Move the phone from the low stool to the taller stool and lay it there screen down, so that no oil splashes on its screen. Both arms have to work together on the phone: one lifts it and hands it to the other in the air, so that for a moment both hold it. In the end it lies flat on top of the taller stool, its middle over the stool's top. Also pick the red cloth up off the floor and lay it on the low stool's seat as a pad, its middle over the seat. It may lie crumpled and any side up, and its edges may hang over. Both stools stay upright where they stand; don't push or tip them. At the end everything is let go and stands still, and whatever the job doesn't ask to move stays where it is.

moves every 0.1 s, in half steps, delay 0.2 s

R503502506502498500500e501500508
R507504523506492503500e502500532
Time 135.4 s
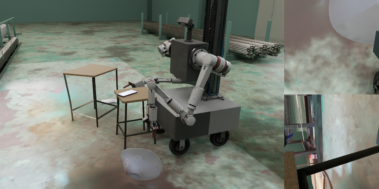C520 R456689786412534466532594512078e615667808 L514692592501600499464502593078e574671609

R516504542515486506500e507498564
R522504560523480507500e509494594
R526494569528472510500e506488614
R526480575528468516500e503478625
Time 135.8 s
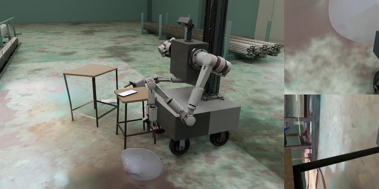C520 R458689792414535462527593524078e615667818 L514692592501600499464502593078e574671609

R526466573527468519500e500468629
R523454563525468519500e495460626
R520446554523468521500e490458616
R516448542519472520500e487460599
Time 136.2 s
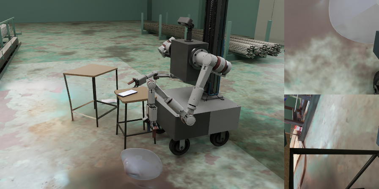C520 R464683805421533448506588547078e616662843 L514692592501600499464502593078e574671609

R510456529514480514500e488466572
R504472516509488509500e490480544
R501490508e494492517
R499498504
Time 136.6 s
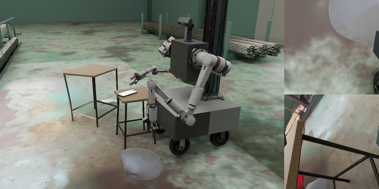C520 R468674813428531438486581557078e614654861 L514692592501600499464502593078e574671609

hold
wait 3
R497500494498498500500e492506501
R494500469501488506500e474522502
R487498437504474514500e447544499
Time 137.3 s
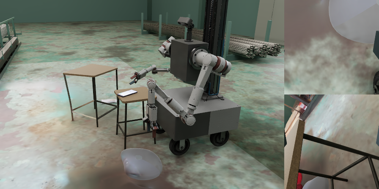C520 R468673813428531438484580558078e612654863 L514692592501600499464502593078e574671609

R482494412505462522500e419562499
R480488396508454529500e397570498
R480482386509448535500e376572495
R484474385512444543500e359566491
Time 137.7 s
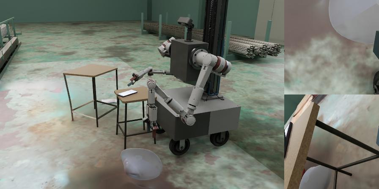C520 R466673798441526424462575555078e600663863 L514692592501600499464502593078e574671609

R489470390513442549500e347556491
R491468404513440551500e339542490
R492468424515442552500e335526488
R490466445515446550500e343510487
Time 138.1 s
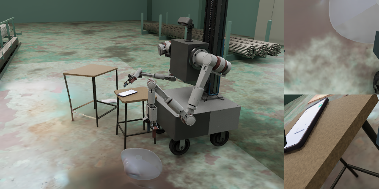C520 R465669775471519406421551534078e571676861 L514692592501600499464502593078e574671609

R491468463512452547500e357498489
R489472479510458543500e378488491
R488478489509466535500e398484494
R488482498507476525500e425484496
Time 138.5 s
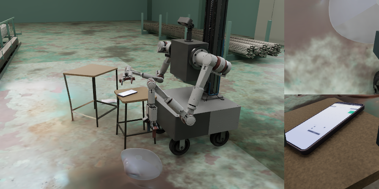C520 R464663764502524403401516502078e541678859 L514692592501600499464502593078e574671609

R492488501504486516500e455488498
R496494501501496506500e484496498
R498498500
hold
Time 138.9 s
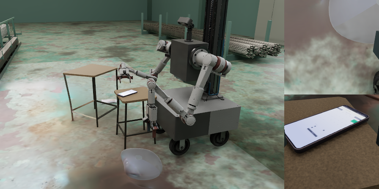C520 R463660763513530405401499486078e527675858 L514692592501600499464502593078e574671609

hold
hold
R499508492500498500476
R498518484500496500476
R498522482500494500483
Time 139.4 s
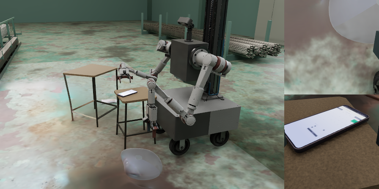C520 R462660763513530406401499486075e527676858 L514692592501600499464502593078e574671609

R500522484
R498520484500496500500
R498522484500494500500
R498522482
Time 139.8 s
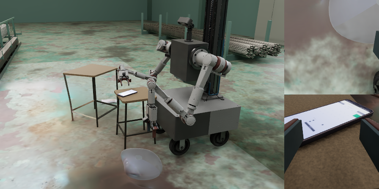C520 R462665760516530406401499483053e525676855 L514692592501600499464502593078e574671609

R498522482500496500500
R500522482500494500500
R498520482
R500516482
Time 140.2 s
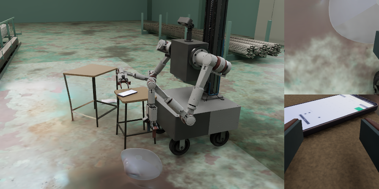C520 R462670757519530407402499479053e524677852 L514692592501600499464502593078e574671609

R504514483
R512508482
R520502481500502498500
R524500481500504498500
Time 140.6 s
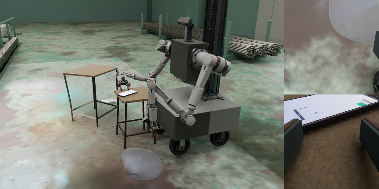C520 R462673753520530407402499478053e524678850 L514692592501600499464502593078e574671609

R524502483500506500500
R524502483
R524502483500504500500
R516500488
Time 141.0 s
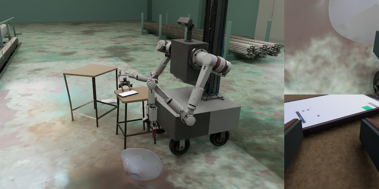C520 R466673749517530406402499482053e529680850 L514692592501600499464502593078e574671609

R516500488500504500500
R518500481
R521502479500504500500
R519500479500506500500
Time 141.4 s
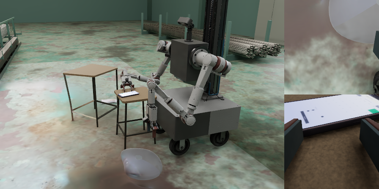C520 R470673746514530406401499485053e534681849 L514692592501600499464502593078e574671609

R522502481500506500500
R514502488
R514500486500504500500
R515500478
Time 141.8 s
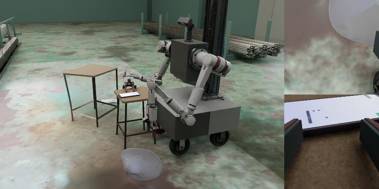C520 R474673742511530405401499489053e539683848 L514692592501600499464502593078e574671609

R517502475500504498500
R515500476500506498500
R517500477500506500500
R514500484
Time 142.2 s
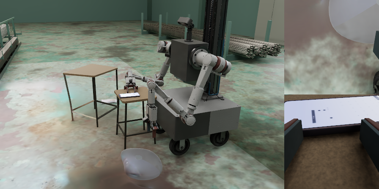C520 R477673737508530405400499492053e543684846 L514692592501600499464502593078e574671609

R512500482500502500500
R509500477500504500500
R513500474500506500500
R513500474
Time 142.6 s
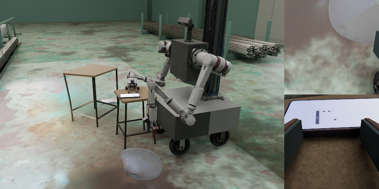C520 R479673733505530405400499495053e547685845 L514692592501600499464502593078e574671609

R513500474500504500500
R509500477500506500500
R509500475
R504500473
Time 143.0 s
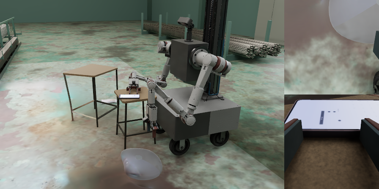C520 R481673728501530405400499499054e550686842 L514692592501600499464502593078e574671609

R504500471500502498500
R502500471
R503500477
R501500478
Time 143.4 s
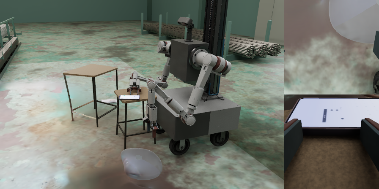C520 R482673722499530405400500501054e551687838 L514692592501600499464502593078e574671609

R500498474
R500498472
R501500476
R499496496
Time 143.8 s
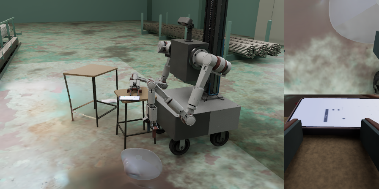C520 R483673717499531405400500501054e550687835 L514692592501600499464502593078e574671609

R500492512
R498486516500502500524
R500480514500502500524
R500476514500500500516
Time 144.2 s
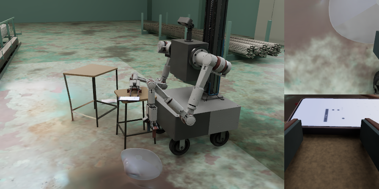C520 R482672716499531405400500501057e549687834 L514692592501600499464502593078e574671609

R500476514
R498474514
R499484508
R499484508
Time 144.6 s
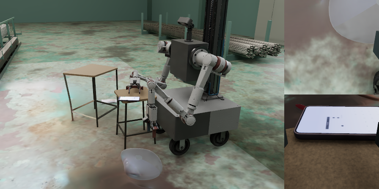C520 R483668719499531405400500501077e548687836 L514692592501600499464502593078e574671609

R500480512
R498476514
R498474514
R500474512
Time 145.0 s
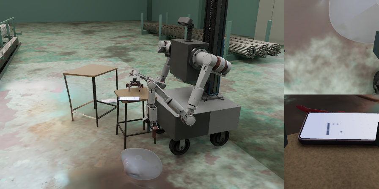C520 R483664721499531405400500501077e546687837 L514692592501600499464502593078e574671609

R499486508
R498496502
hold
hold
